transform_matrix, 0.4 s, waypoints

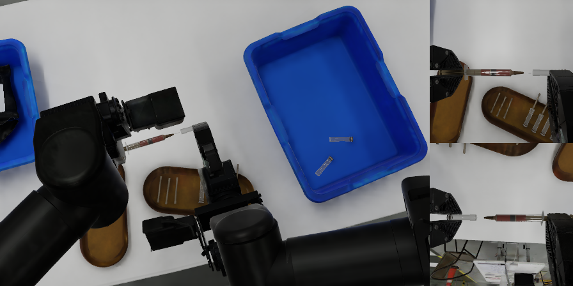R 447 -31 127, 83 3 -56, 56 3 83, 8. L 451 117 130, 3 0 -100, -100 -5 -3, 7. Camera 255 -4 1021, 18 -5 -98, -25 -97 0
right matrix: -0.043 0.557 0.829 0.447 0.999 0.028 0.034 -0.031 -0.005 0.830 -0.558 0.127; gripper: 0.008
left matrix: 0.047 -0.998 0.034 0.451 -0.999 -0.047 0.005 0.117 -0.003 -0.035 -0.999 0.130; gripper: 0.007

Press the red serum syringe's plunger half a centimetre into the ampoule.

right matrix: -0.044 0.558 0.829 0.447 0.999 0.028 0.033 -0.031 -0.005 0.829 -0.559 0.127; gripper: 0.000
left matrix: 0.049 -0.998 0.036 0.452 -0.999 -0.049 0.008 0.110 -0.006 -0.037 -0.999 0.130; gripper: 0.000
